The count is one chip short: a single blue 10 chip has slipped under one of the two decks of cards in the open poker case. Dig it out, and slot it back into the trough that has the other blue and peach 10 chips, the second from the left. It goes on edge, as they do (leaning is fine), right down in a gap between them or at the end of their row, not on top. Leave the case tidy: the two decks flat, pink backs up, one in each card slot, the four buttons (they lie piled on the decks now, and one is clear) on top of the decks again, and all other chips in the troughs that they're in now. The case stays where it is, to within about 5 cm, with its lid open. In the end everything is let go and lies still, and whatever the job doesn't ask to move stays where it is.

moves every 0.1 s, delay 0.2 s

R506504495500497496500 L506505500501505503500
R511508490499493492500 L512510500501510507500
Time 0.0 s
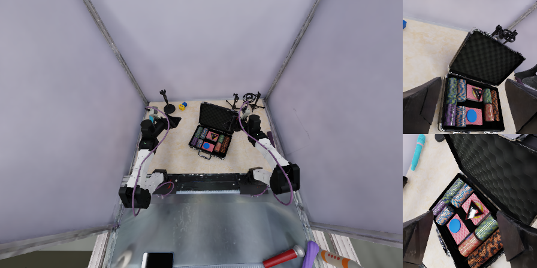C561 R536694382439533572575553540090 L452670380549510586573442464091

R518513482499488487492 L520516501502515511500
R522514477499484483492 L526519500504520514500
R523511474501481482490 L530517498506524516495
R521506473502479481495 L530514497507525517495
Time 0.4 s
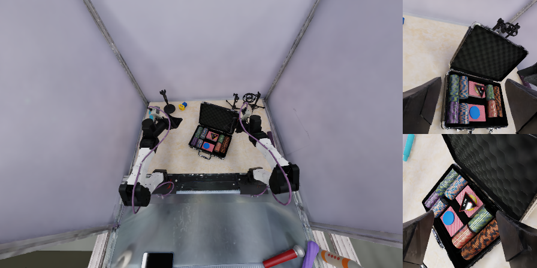C561 R541701379439542567578547541083 L455675380556515582574446460091

R521505473503477481492 L530511497509526517495
R521507471502477481495 L531506497510527517500
R521509471501477481493 L530503498511527516500
R522513470500477481495 L530503498511527516500
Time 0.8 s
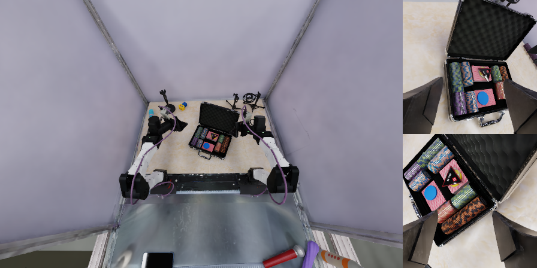C561 R549705373438554557578533553074 L463685380569524568571457444085

R522514470499477481492 L530505497510527516500
R522514471499477482495 L530507497509527516500
R523513471499477482493 L529508496509527515494
R524513472499478481495 L528509496508527515494
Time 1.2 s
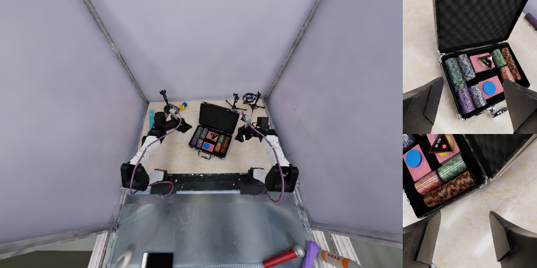C561 R557712364441568543571518568066 L472690380579535550559472425085

R527514473499479480492 L527511496508527515494
R527514473498479480495 L528511496507527515500
R529514474498480480492 L527511495507527514500
R529514473498480480495 L527512494506527514500
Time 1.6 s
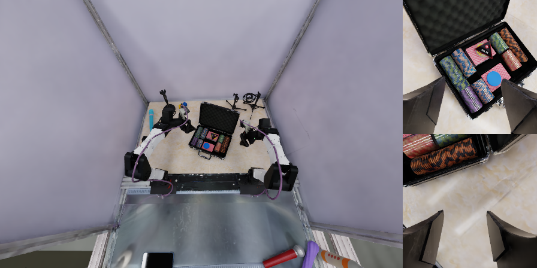C561 R563716357446578533561508579058 L479696381582544535547482413079

R521509480498485485500 L526512493506527514500
R513505485498490491500 L526513494505526514500
R505502489498494496500 L525514494505526514495
R502500491498497498500 L523515495505525515495
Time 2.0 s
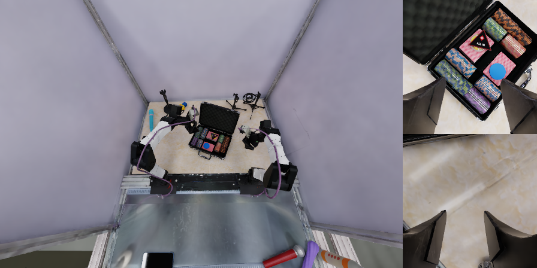C561 R570720353455586526549499587053 L487701380581556517526491404079

R501499492 L522516495505525515495
R500499492 L521517495505525516500
R499499493 L521517494504525516500
R499498496 L520518494504525517500
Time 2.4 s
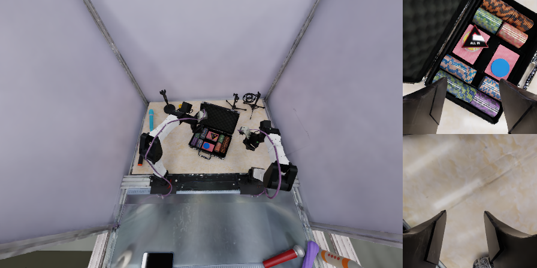C561 R571720351457587524547499588053 L495707381575567501505497400073

R499498498 L517517494503522515500
L513515493502520514500
L510513493501517512500
L509511494501516511500
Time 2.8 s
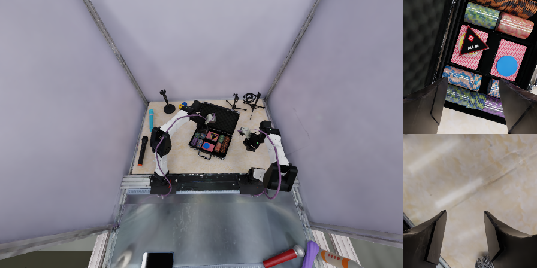C561 R571720350456587523547500588053 L502714381563577489483500401073

R500499502 L513514495501517512495
R500499502 L515519495501518513495
L511515494500514510500
L507517493499511509500
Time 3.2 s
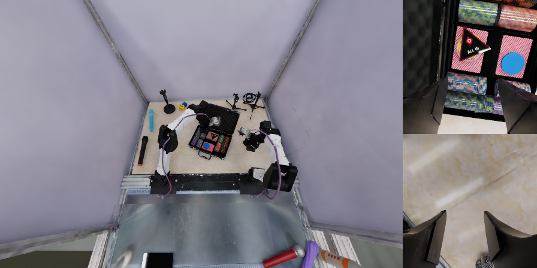C561 R571720350456587523547500588053 L507719383553583484469501405069

L502514493499508508500
L504507498500506505500
L505508498500505504500
L504508497499503503500
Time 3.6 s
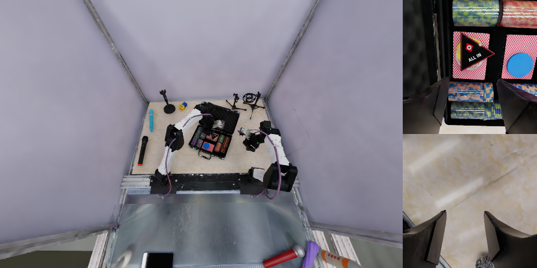C561 R571720350456587523547500588053 L509725383544588480462499408069

R500499502 L504507497499503503500
L505506498499502502500
L506505498
L506505497
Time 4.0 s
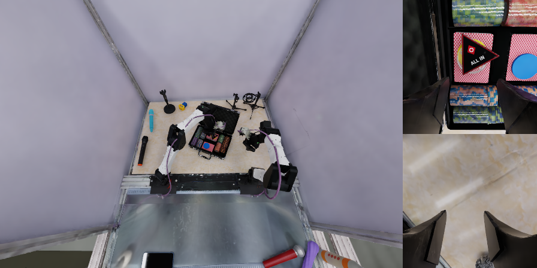C561 R571720350456587523547500588053 L510728384541589480461498408069

L506505498499502501500
L506503499
L506501499
L504499497
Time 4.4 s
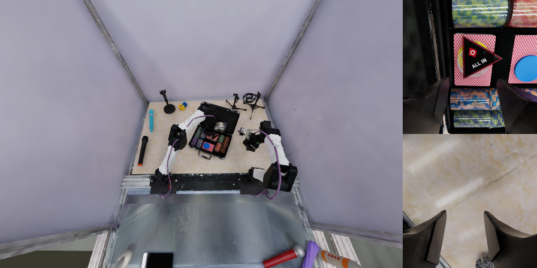C561 R571720350456587523547500588053 L510731384540590480460497408069

L504496497
L504496497
L504496496
L501499495
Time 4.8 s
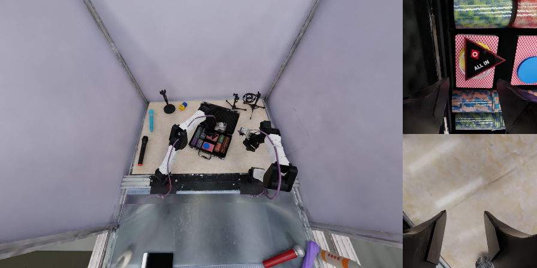C561 R571720350457587523547500588053 L512730385540590481460498408069

L499501495
L499501497
L500501498
hold
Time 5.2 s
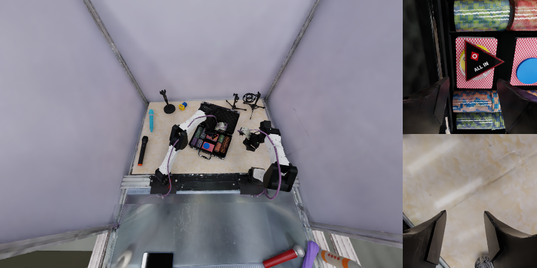C561 R571720350457587523547500588053 L511731384539590479459497409069

hold
hold
hold
L501505497500501499500
L502510495500502499500
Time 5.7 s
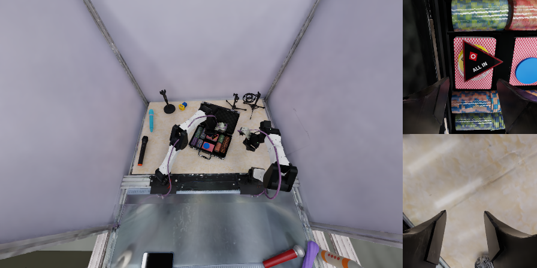C561 R571720350457587523547500588053 L512731383539590479459496409069

L501511494
L502511495
L503507498502501498500
L504505500503501497500
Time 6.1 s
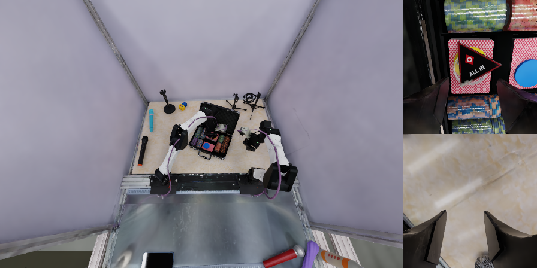C561 R571720350457587523547500588053 L511736382538590476458494410069

L503502500503501497500
L503500501503501497500
L503498501503500497500
L502500500503500498500
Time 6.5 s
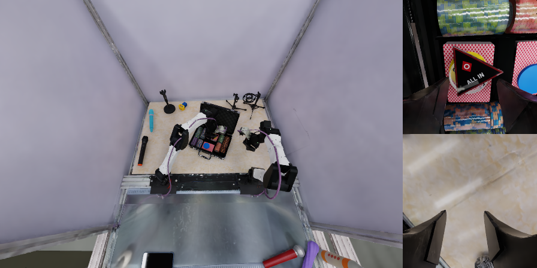C561 R571720350457587523547500588053 L512739382538589476457494410069

L501500500503500498500
L502497500503500498500
L502494500503500498500
L501491500503500498500
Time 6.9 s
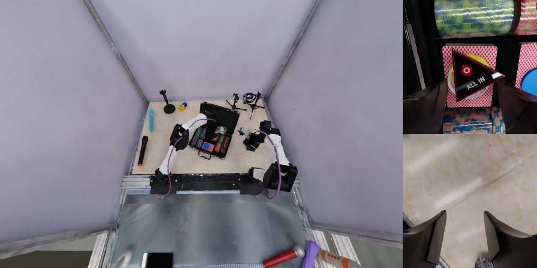C561 R571720350457587523547500588053 L512741381538589476457494410069

L501491500502500498500
L501491500502500498500
L501490500502500498500
L501491500502500498500
L501491500
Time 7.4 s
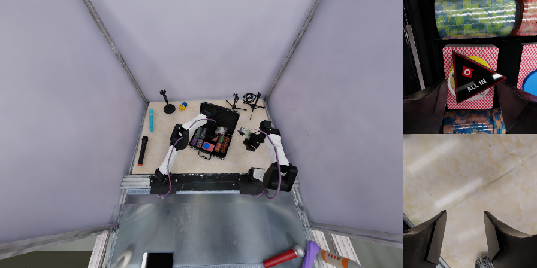C561 R571720350456587523547500588053 L512742381538589476457495410069

L501492500
L501495500
hold
L500502499
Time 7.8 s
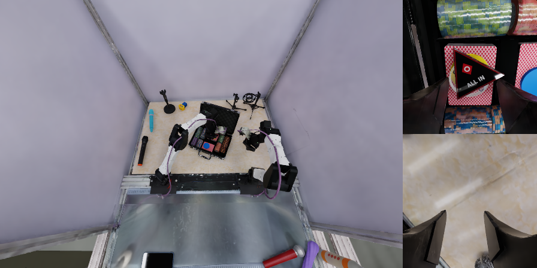C561 R571720350456587523547500588053 L512739382540589478457497410069

L499503499
L499503500
L499503500
L499503500
L499503500
L499503500
L499503500
L499502500
L499502500500500501504
L499502500
L500502500
L500502500
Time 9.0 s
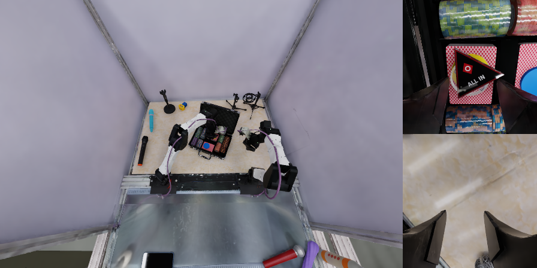C561 R571720350456587523547500588053 L512739382540589478457498410072

L499502500
L499502500
L500502500
hold
L499502500
L499502500
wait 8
L500504500
L500507500
L500509500
L500508500
L500507500
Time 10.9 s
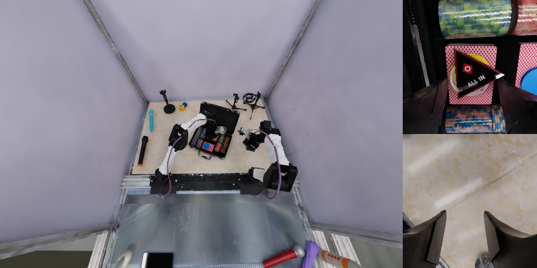C561 R571720350456587523547500588053 L512739382539589478457497410072

L501505500
L501504501
L501504501
L501504501
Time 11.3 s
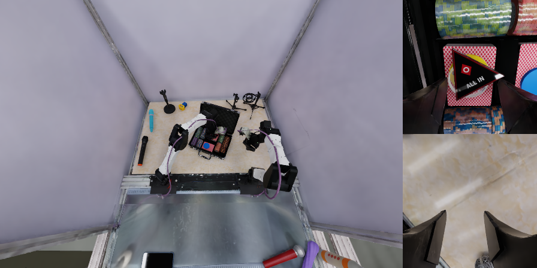C561 R571720350456587523547500588053 L512740381539589478457497410072

L501503501
L501502501
hold
hold
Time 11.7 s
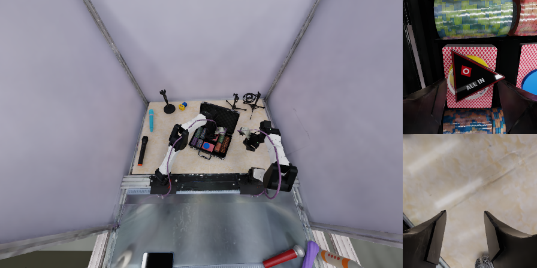C561 R571720350456587523547500588053 L512741381539589478457497410072

hold
L501500500500500499480
L501500500500500499480
L500500500500500500485
L500500499499500500491
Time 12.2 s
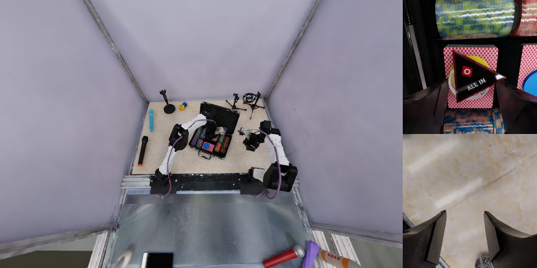C561 R571720350456587523547500588053 L512741382540589479457498410062

L499500499499500500491
L500500499499500500491
L500493500
L500486500
L500476500
L500467501
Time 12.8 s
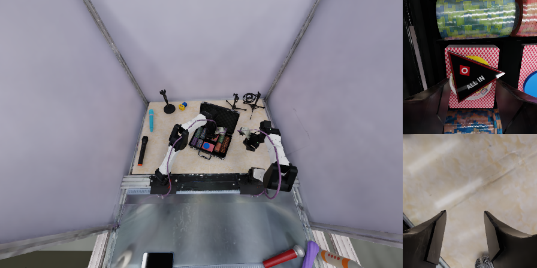C561 R571720350456587523547500588053 L512741382539589479457498410062

L498453500
L497444498
L495450497
R493501503 L486453495
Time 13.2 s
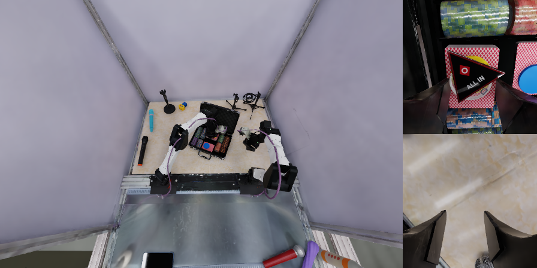C561 R571720350456587523547500588053 L512734382539589478457497410062

R487501506499499499500 L476456494
R477501512 L463462496
R471502516499498497500 L454462499502500497490
R472501519500500495500 L449463501504500496490
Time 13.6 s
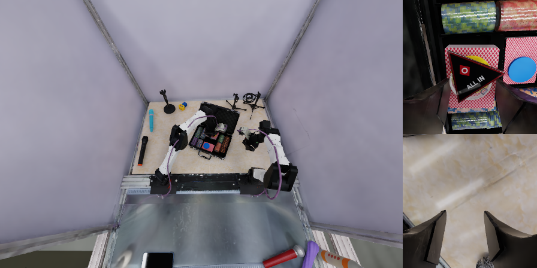C561 R568720351455587521546502589053 L509729380536590475456493410062

R473501522501501494500 L449464503505500495490
R472501524501503493500 L455468504506501494490
R471501526501503493500 L456474504506502494490
R479501522502503494500 L468477503505502494490
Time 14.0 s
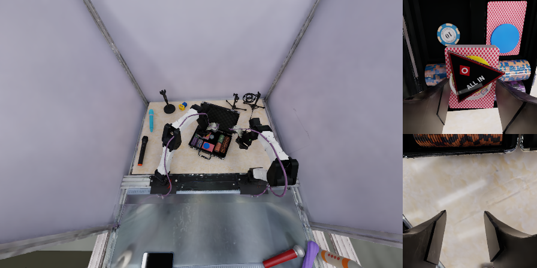C561 R557721355456588517542504591053 L492726379535590474458491410062

R479501522502503494500 L467477504505502494490
R477501522502503494500 L466476504506502494490
R469500524502501493500 L459477501505502494490
R475500521503501494500 L466475500505502494490
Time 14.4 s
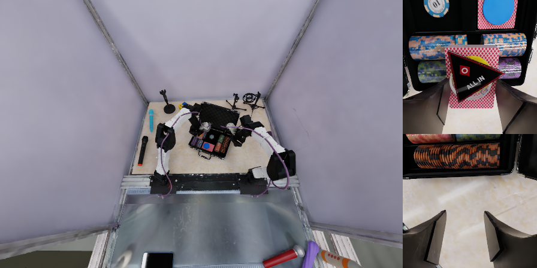C561 R549721359459590515542504591053 L481726381536590475458492410062

R476500521503502494500 L466475501505502494490
R476500521503502495500 L465477499504503495490
R469500524503501494500 L459479496503502496490
R475501519503501495500 L467479494502502496490
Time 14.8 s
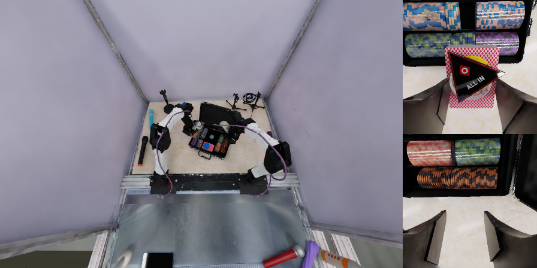C561 R538722365463592513541504591053 L468725382537590477458495410062

R473501520503501494500 L466479494502502496490
R471501521502501494500 L468479493502502496490
R466500524502500494500 L467480492501502497490
R464504521501500493500 L476480490501502497490
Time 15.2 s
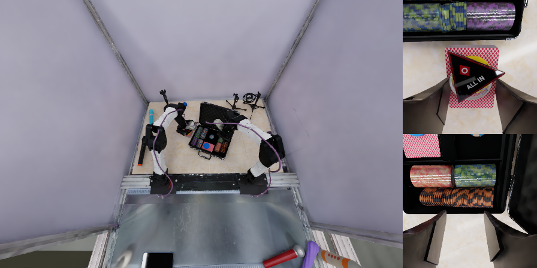C561 R530722370465593513541503591053 L458725384538590478458496409062

R466506518500500493500 L486479491501502497490
R472506515500500493500 L496480490501502497490
R476510514500500493500 L499480490501502498490
R482513511500501493500 L500480490
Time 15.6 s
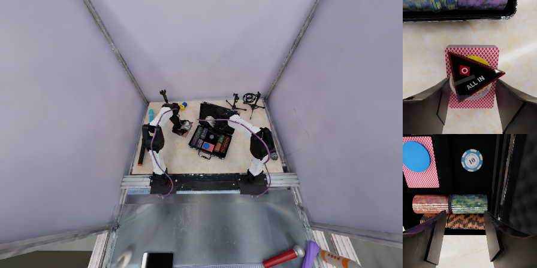C561 R516724378467594512539502592053 L452725384539590478458496410062

R485514509500501494500 L500480490
R490511506501500495500 L500481491
R493511504501500496500 L500487493
R495509504502500496500 L501495497
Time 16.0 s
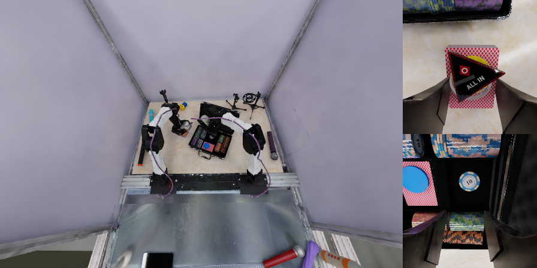C561 R511728381469595510539503592053 L452720382539590479457498410062

R494509506503500497500
R493509506503500497500 L501503502
R493508507504500497500 L501503503
R492507508504500498500 L501503503
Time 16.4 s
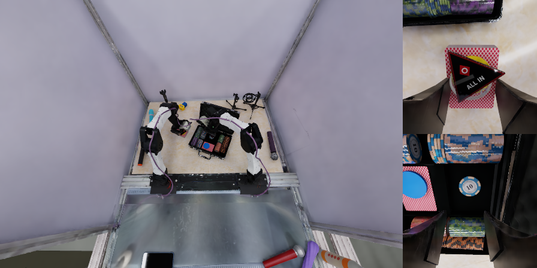C561 R511731381471595508539504592053 L452719381540589478456497410062

R491507509505499498500 L501503503
R491506508505499498500 L501503503
R493504507505499498500 L500503503
R494502506505499499500 L500503503
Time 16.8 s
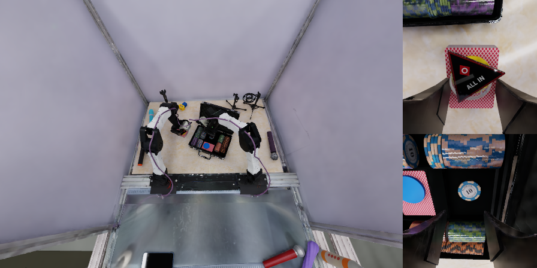C561 R510733382471595508540504592053 L452719381540589478456498410062

R495500506505500499500 L500503503
R496500506505500499500 L501502503
R497500505504500498500 L501501503
R497500504504500498500 L501500503
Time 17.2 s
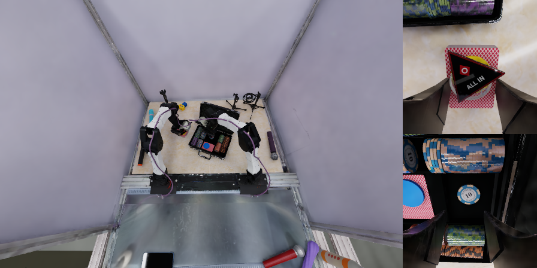C561 R509733382471595509539504592053 L452720381540589477456497410062

R497500503503499498500 L500499503
R497500503 L500498502
R499500502 L500498501
R500500502
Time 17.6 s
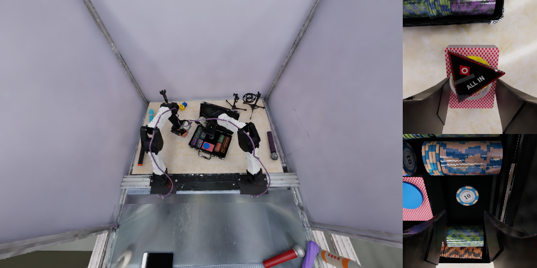C561 R508733383472595511539501592053 L452720381540589478456497410062

hold
hold
hold
R499509499
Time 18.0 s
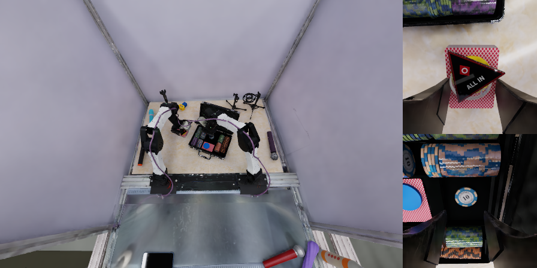C561 R508734384472595512539499592053 L452720381540589478456497410062

R498517498
R498518498
R500522496
R501524493
R502524493
R502522492
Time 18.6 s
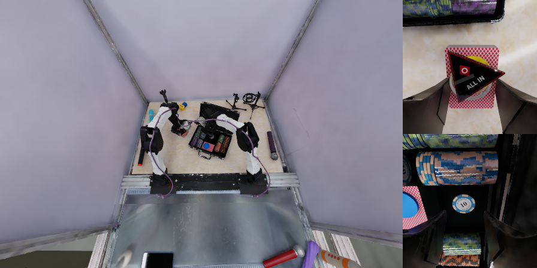C561 R507737385471595513539499592053 L452720381540589478456497410062

R502519493
R502517493
R503517493
R504518492
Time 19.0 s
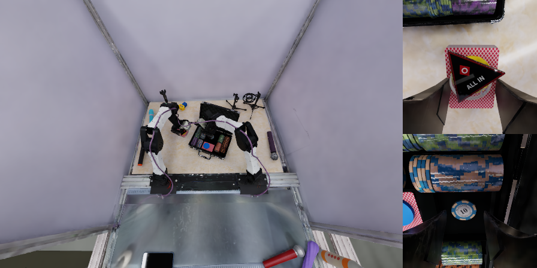C561 R506741385471595513539499592053 L452720381540589478456497410062

R504518491
R504515491
R504512492
R504509492
